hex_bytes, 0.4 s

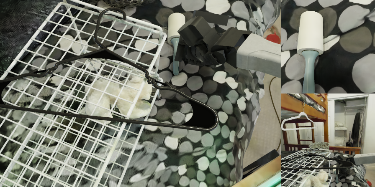R 162 701 448, -2 74 67, 99 13 -11, 74. Camera 1074, 0 91 42, 100 0 0

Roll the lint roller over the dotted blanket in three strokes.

7FD8117DE80280B7EF000
